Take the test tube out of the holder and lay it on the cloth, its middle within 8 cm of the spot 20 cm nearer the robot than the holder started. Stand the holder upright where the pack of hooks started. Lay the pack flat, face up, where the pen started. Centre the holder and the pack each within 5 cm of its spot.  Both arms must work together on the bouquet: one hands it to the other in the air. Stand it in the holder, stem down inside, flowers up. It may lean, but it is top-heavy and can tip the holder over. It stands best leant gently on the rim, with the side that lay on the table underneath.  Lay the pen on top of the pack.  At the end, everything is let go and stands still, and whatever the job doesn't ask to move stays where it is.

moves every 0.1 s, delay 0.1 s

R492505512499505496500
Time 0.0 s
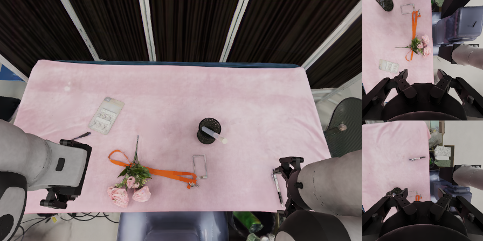C568 R560632254500600500492500400085e552547136 L435631264499600498493498400085e428546146

R485510523498509491500
R471519544495517483491
R462527562492522477491
R456535576490526473485
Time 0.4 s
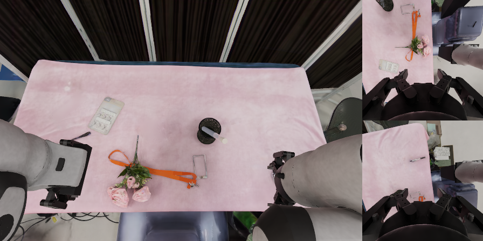C568 R555633259510600499481501402080e551544143 L435631264499600498493498400085e428546146

R454540586489528473493
R454542589488530474488
R455541590488531475494
R457538589489531476489
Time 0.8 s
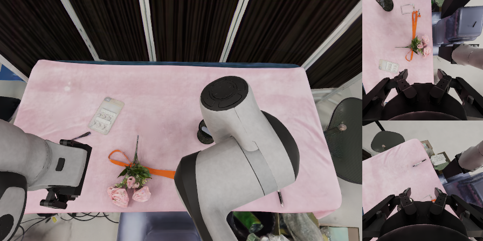C568 R541641279537592486455505411066e547540179 L435631264499600498493498400085e428546146

R469530569491523483493
R469527563492521483495
R477518545495516486500
R475513544496517483495
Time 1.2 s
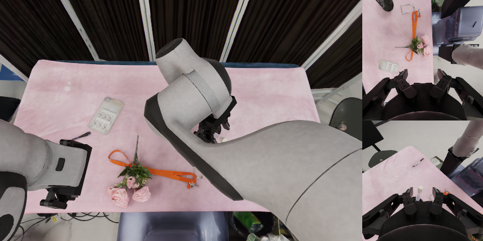C568 R531651298548582468436507424057e547553218 L435631264499600498493498400085e428546146

R481508533497513487495
R479510536497513486495
R484511531497511488500
R493521524497511488500
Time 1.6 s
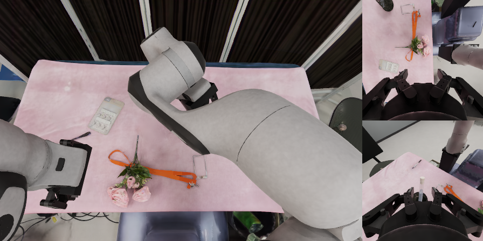C568 R525654307553574458428513432052e541569234 L435631264499600498493498400085e428546146

R501531516498511489500
R509532506499508492500
R514527499499505494500
R512514497499502496500
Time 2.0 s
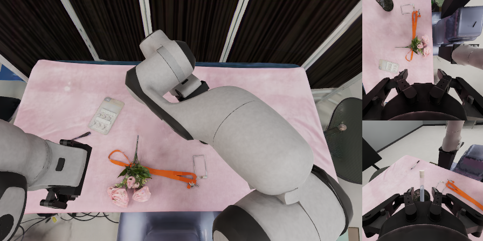C568 R524662311554568451423517438052e536581242 L435631264499600498493498400085e428546146

R508504498
R505499499
R505499499
R505499499
R505499499
R504499499
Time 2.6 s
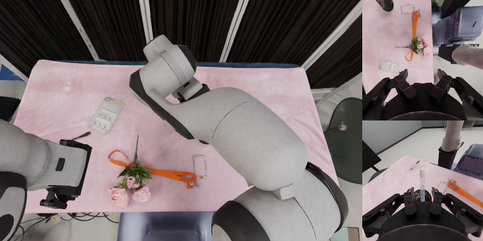C568 R526665311555567450423518439052e536583243 L435631264499600498493498400085e428546146

R504499498
R503499498
R502500498
hold
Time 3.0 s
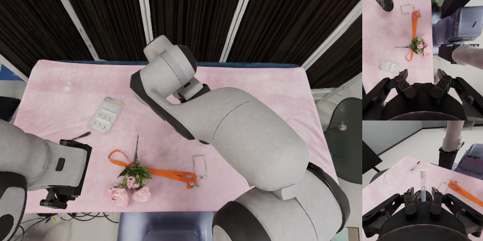C568 R527664310556566450423519439052e536583243 L435631264499600498493498400085e428546146

hold
hold
R499501501
hold
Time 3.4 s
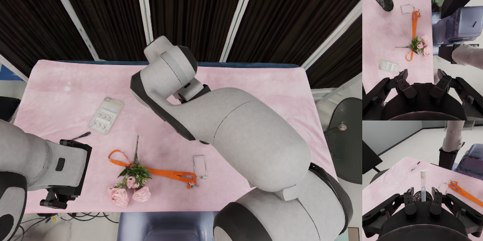C568 R527664310556566450423520439052e537582242 L435631264499600498493498400085e428546146

hold
R504510495501499500500
R510519489500497500500
R516525484500497500500
R521525480
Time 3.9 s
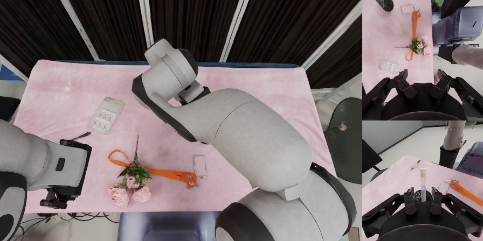C568 R528668310556567452424520438052e537581242 L435631264499600498493498400085e428546146

R520520481
R518514484
R511506490
R506500494
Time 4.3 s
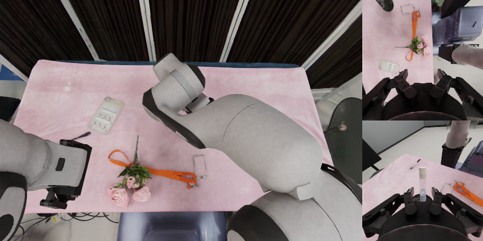C568 R534675304557567452425519437052e541577241 L435631264499600498493498400085e428546146

R502498498
R500497500
R500498501
hold
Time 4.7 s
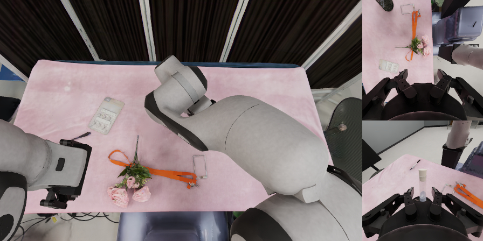C568 R534675303557567452425519437052e541576240 L435631264499600498493498400085e428546146

R500500501500500500460
R500500501500500500460
R500500501500500500460
R500500501500500500466
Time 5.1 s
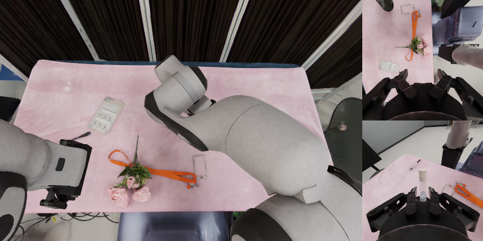C568 R534675303557567452425519437028e541576240 L435631264499600498493498400085e428546146

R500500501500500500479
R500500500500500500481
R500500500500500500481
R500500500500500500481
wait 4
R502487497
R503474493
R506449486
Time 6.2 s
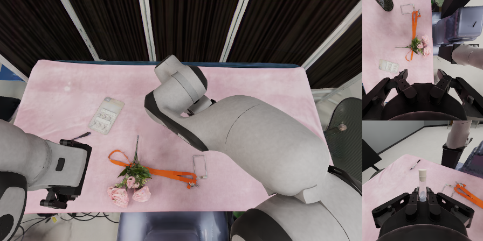C568 R534674303557567453425520437019e541574239 L435631264499600498493498400085e428546146

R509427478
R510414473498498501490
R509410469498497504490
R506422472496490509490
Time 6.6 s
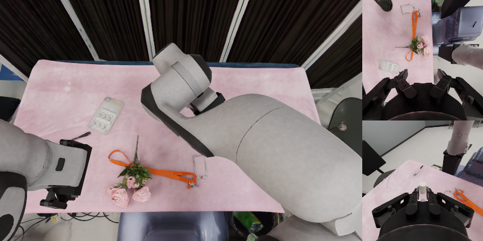C568 R537656301559567455426523436019e543565232 L435631264499600498493498400085e428546146

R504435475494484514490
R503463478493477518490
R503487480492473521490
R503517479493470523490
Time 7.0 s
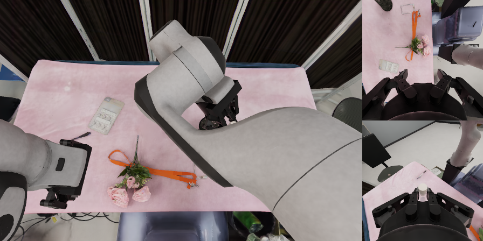C568 R538636297558573464437513424019e545553218 L435631264499600498493498400085e428546146

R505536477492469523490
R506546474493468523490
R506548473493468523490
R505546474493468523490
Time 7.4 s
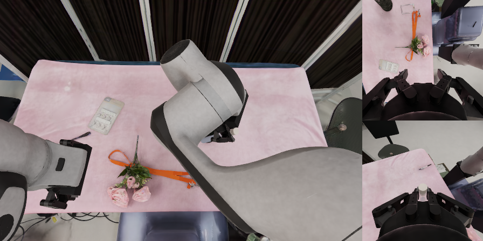C568 R539646294550584478465497407019e548546206 L435631264499600498493498400085e428546146

R505542475494468523490
R504540477494468523490
R504539479495468523490
R504539481495469523490
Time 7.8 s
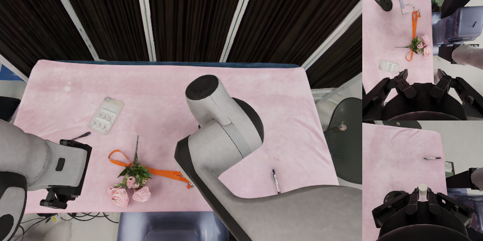C568 R540662288536593487500486401019e550542198 L435631264499600498493498400085e428546146

R504540482495469524490
R504540484495469524490
R504540486496468523490
R504541488496469523490
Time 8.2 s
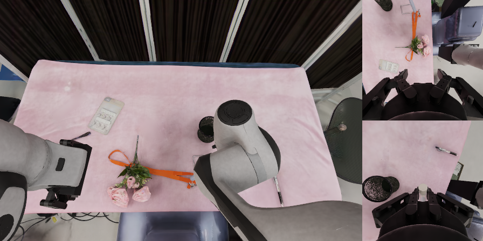C568 R542675282516598491537486408019e552542196 L435631264499600498493498400085e428546146

R502542490496469523490
R501541494496472521490
R500539497497476518490
R498540501498483514490
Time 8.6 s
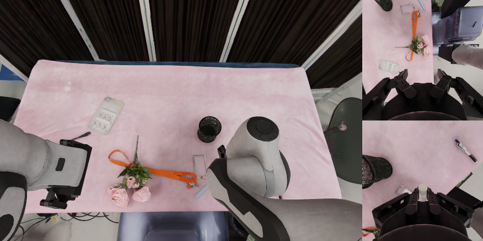C568 R543687277498599490566494425019e555543200 L435631264499600498493498400085e428546146

R496541504498489510490
R494536506499494507490
R493532506499497505490
R494526508499498504490
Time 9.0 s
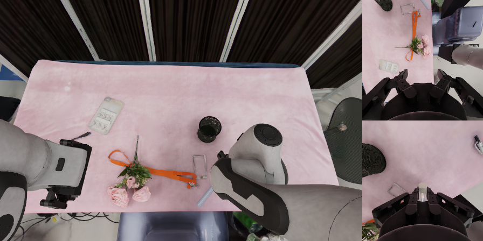C568 R544697275491599488575498433019e558546207 L435631264499600498493498400085e428546146

R496521509499499503490
R498515511
R499511511
R499508512
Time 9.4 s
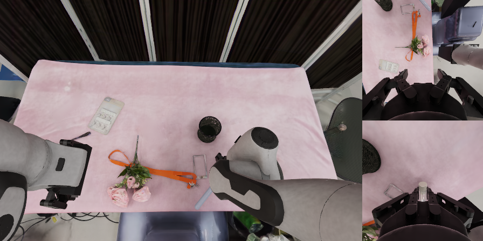C568 R543701275490599487575499433019e559548212 L435631264499600498493498400085e428546146

R499506512
R499506512
R499506512
R499506510
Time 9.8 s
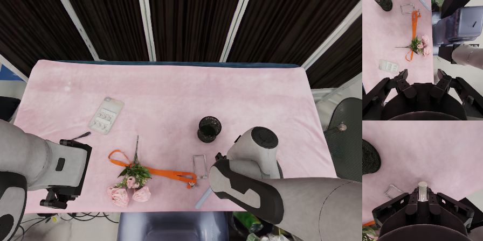C568 R543702275489599487575499434019e559549213 L435631264499600498493498400085e428546146

R499505507
R499503504
hold
R499499499
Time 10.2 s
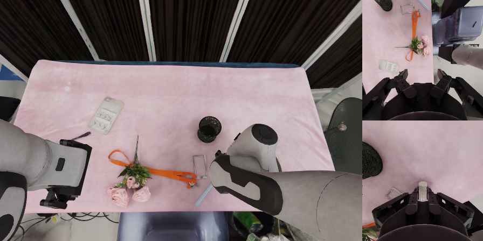C568 R543704278488598487575500434019e560551215 L435631264499600498493498400085e428546146

R499498498
R499497498
R500497498
R500497498
